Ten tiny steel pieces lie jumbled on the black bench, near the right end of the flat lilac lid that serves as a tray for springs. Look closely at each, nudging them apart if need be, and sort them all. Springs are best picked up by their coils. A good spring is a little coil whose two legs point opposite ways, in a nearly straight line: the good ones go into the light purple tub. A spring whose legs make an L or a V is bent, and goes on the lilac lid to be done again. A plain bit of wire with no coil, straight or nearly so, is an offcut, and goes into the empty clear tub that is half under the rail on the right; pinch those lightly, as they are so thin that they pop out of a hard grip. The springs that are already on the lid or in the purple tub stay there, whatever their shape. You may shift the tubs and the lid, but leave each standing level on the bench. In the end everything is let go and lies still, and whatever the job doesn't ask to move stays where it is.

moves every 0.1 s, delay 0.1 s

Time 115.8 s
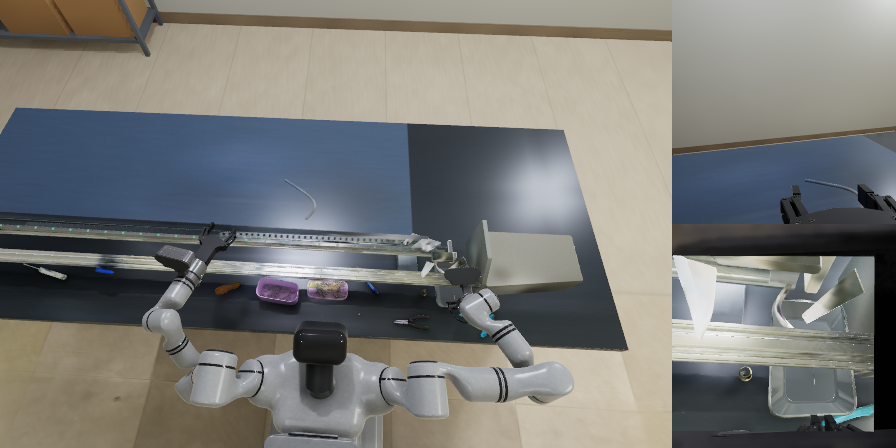C562 R601810340513596526599487498009e614723272 L414763388528528592596498472066e410780281

R498497496498500498500
R499498497
hold
hold
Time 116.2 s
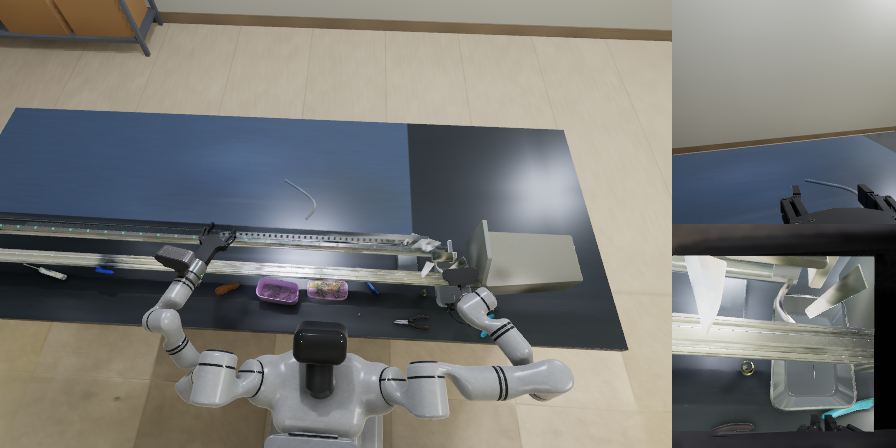C562 R600809338515596524599485498009e614722273 L414763388528528592596498472066e410780281

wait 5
R494502501499499501500e500503503
R479509503499498504500e499514509
R457518506499496508500e498529515
R435523507499492511500e494541523
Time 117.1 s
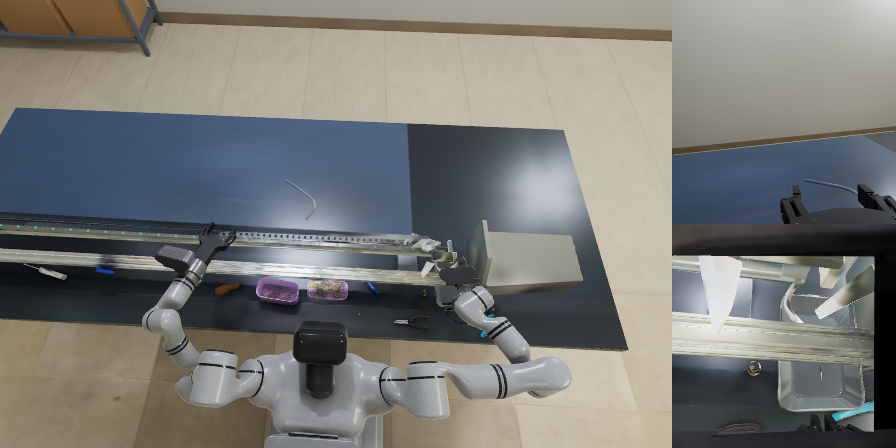C562 R596811339512597523599488500009e613726276 L414763388528528592596498472066e410780281

R418523508498489513500e488548531
R406521505498487513500e480551538
R400516502498485512500e472550541
R400510496499483512500e466545540
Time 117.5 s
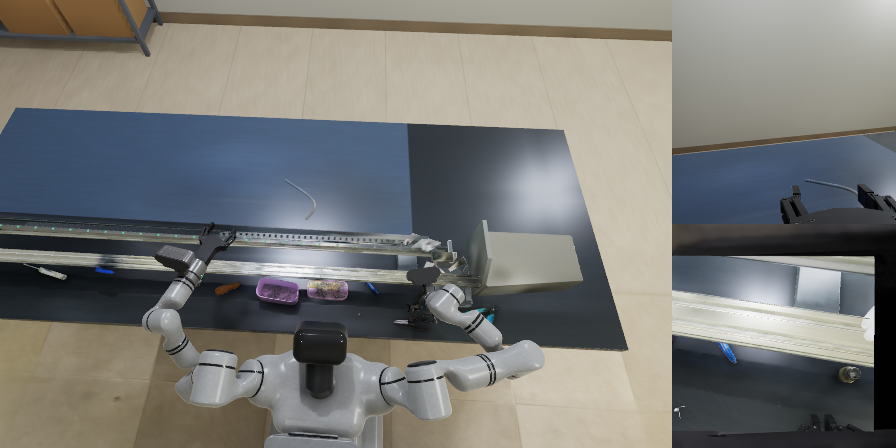C562 R564820341494598521599503515009e607743288 L414763388528528592596498472066e410780281

R407504491499483510500e463539536
R421500487499485508500e463531530
R439497488500488506500e469522522
R463498491500493504500e480513512
